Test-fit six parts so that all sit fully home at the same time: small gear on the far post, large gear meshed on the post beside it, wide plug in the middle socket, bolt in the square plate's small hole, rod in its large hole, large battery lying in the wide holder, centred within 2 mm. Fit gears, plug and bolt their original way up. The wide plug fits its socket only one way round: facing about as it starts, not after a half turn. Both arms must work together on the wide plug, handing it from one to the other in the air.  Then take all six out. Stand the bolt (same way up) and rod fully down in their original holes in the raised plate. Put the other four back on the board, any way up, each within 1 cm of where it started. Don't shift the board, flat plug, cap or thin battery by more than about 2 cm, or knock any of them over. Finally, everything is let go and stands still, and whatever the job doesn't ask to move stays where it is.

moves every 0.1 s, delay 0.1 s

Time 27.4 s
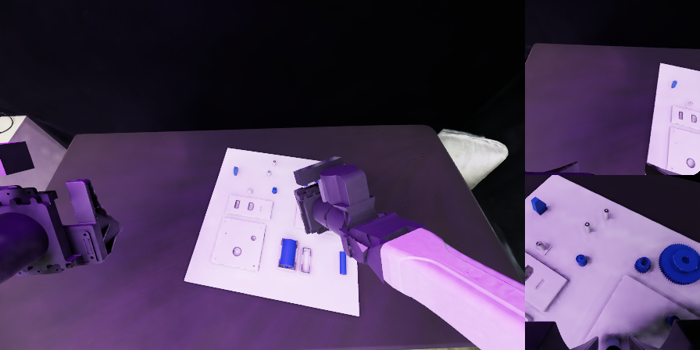C558 R528630301476575561593500537033 L436582277495568573600500508074

R501500498500500500467
R501500498500500500480
R502500499500501500487
R502500499500500500487
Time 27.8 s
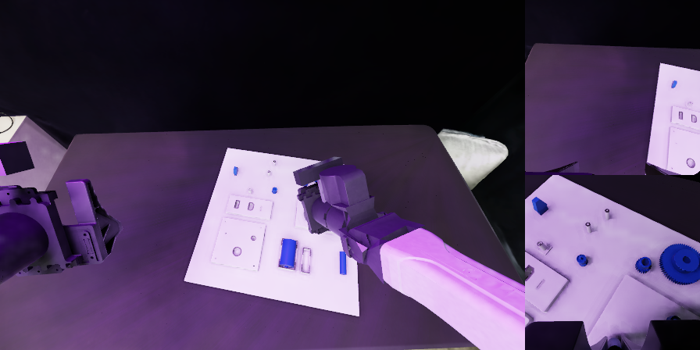C558 R528630301475575561593500537014 L436582277494568573600500508074

R501500499500500500487
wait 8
R500490501503500501490
R499481503505500502490
R499473503507500503490
R499470504508500503490
R499480503505500502490
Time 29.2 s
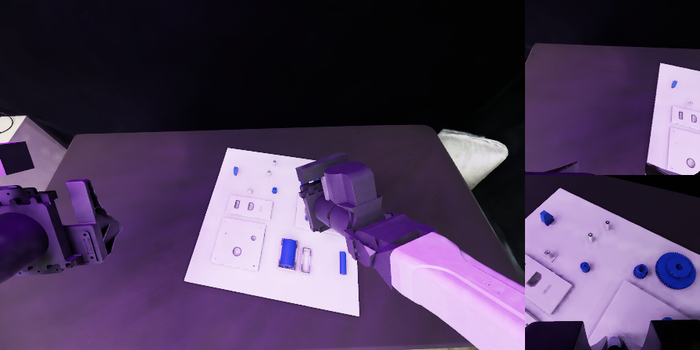C558 R528624302474572565593500537014 L436582277494568573600500508074

R499493501
R500503500
R500505500
R500505500
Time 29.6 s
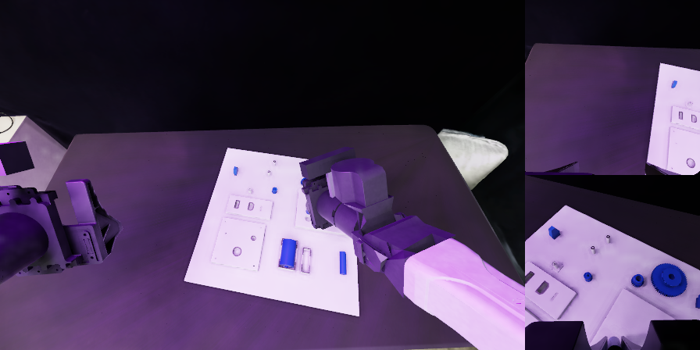C558 R528620302473569568593500537014 L436582277494568573600500508074

R500505500
R500505500
R500504500
R500504500
R500504500
R500504500
R500504500
R500503500
R500502500
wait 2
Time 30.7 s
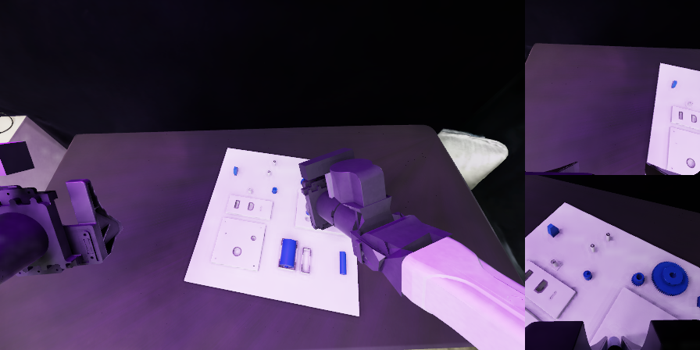C558 R528621302473569567593500537014 L436582277494568573600500508074

R492486497503498501490
R484471494506496502490
R472470488504492501490
R462469483503490501490
R459471482502489500490
R461477481500489499490
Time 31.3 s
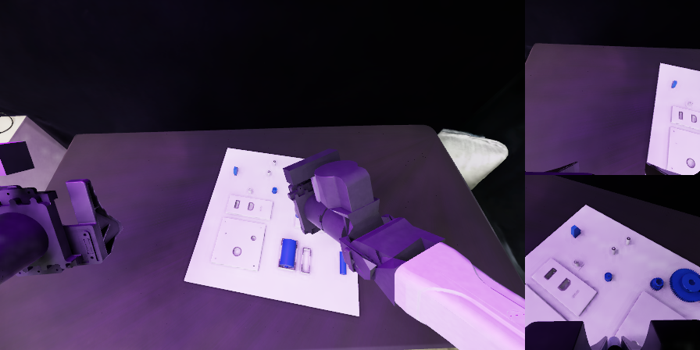C558 R519617299467569565589499545014 L436582277494568573600500508074

R463483479498489498490
R464487479497490498490
R463493478496489497490
R463499478494489496490
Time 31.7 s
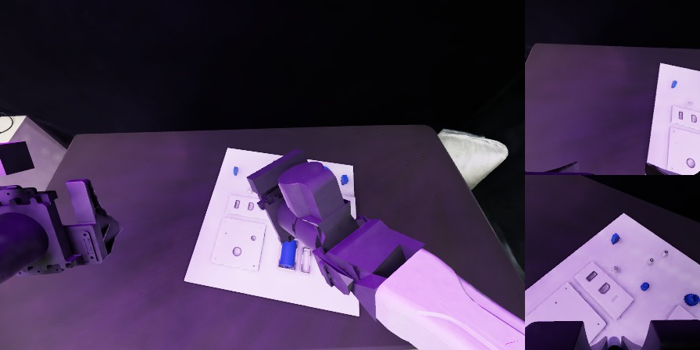C558 R505612293459569560582499557014 L436582277494568573600500508074

R464503477493489495490
R464504476493489494490
R464504475493489494490
R473503480494492495490
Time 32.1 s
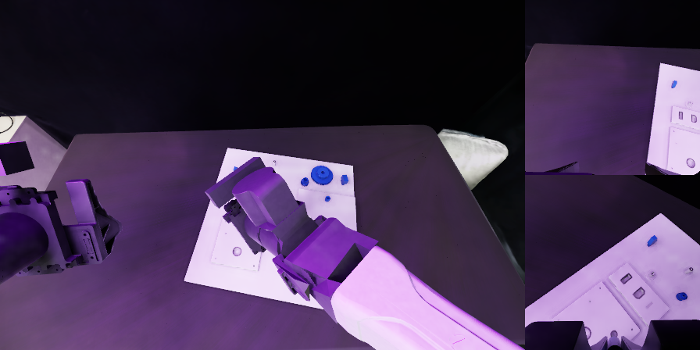C558 R492613287455574551574499567014 L436582277494568573600500508074

R482509484494494495490
R490516487493496495490
R494513491494498496490
R497515492495498496490
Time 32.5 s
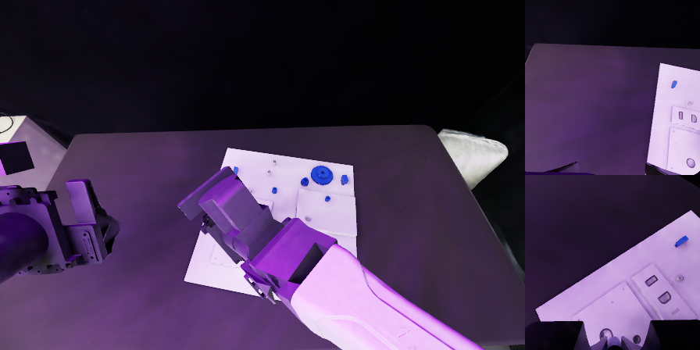C558 R485616283456578544570499572014 L436582277494568573600500508074

R496512492496498497490
R495511493496499497490
R496508495497499498490
R496506496497499498490
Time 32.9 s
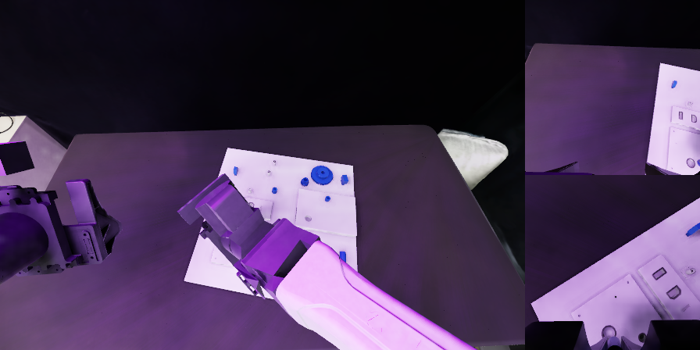C558 R485622282459582540569499573014 L436582277494568573600500508074

R497504496
R497505497498500499490
R497506496
R497508496497500499490
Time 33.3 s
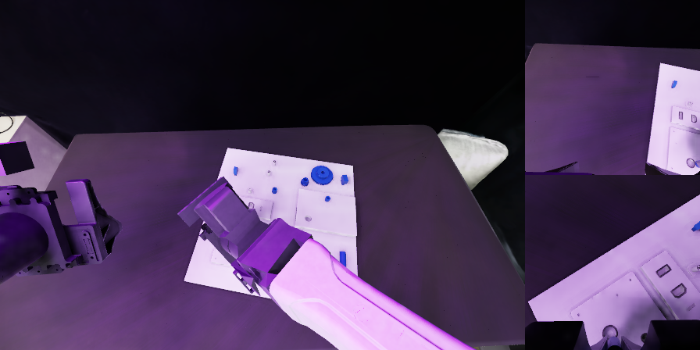C558 R485624281460583538569499573014 L436582277494568573600500508074

R497508496497500499490
R497505497
R496501497
R496498497
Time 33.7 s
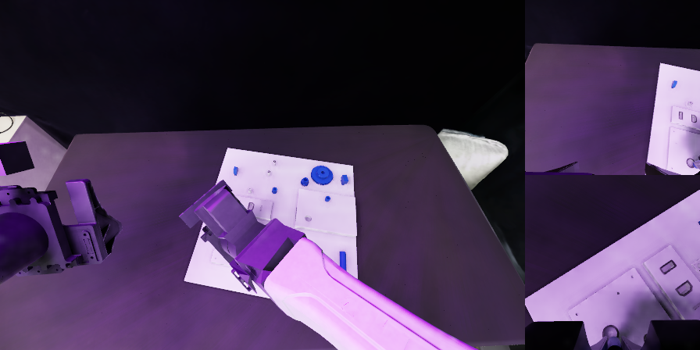C558 R485627281462585537569499573014 L436582277494568573600500508074

R496497497
R496497498
R496497498
R496497498
R497498498
R499500498
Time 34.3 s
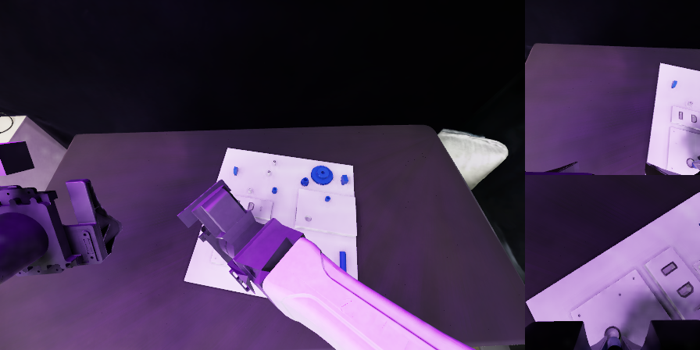C558 R484626281461584537569500573014 L436582277494568573600500508074

R500501498
hold
hold
hold
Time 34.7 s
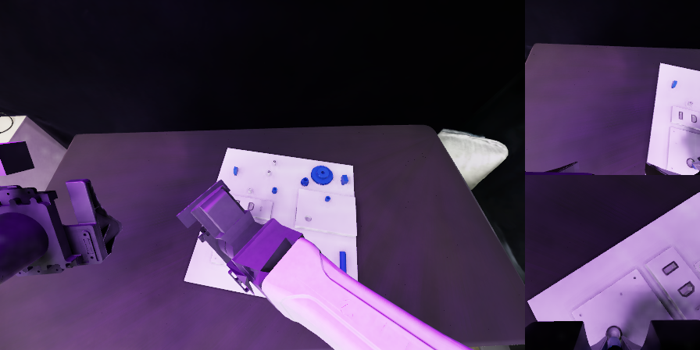C558 R484626280462585536569500573014 L436582277494568573600500508074

hold
R500504500
R501506500
R501509501
R501511501501500501490
R501510501
R501509501
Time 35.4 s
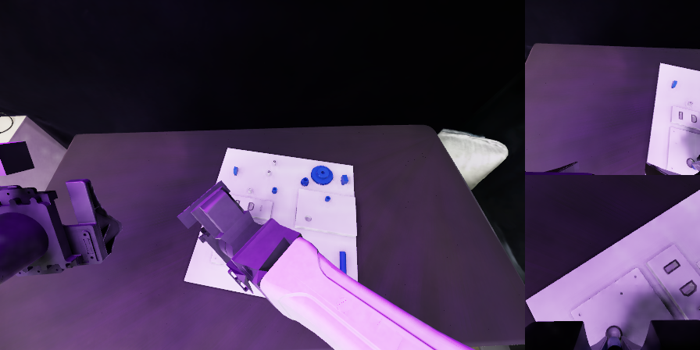C558 R484627280462585536569500573014 L436582277494568573600500508074

R501508501
R500507501
R501507501
R500507502
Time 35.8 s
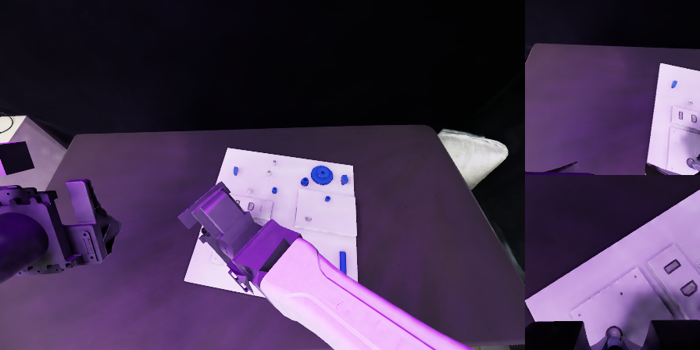C558 R484628280462585536569500573014 L436582277494568573600500508074

R499505503
R498504503
R498504504
R497503504
